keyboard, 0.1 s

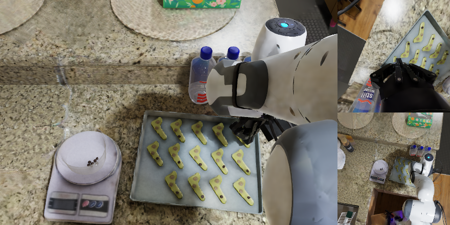R 214 765 498, 1 100 -2, -86 0 -52, 5. Camera 812, 2 80 60, 100 -2 0

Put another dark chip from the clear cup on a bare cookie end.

> f2 x5
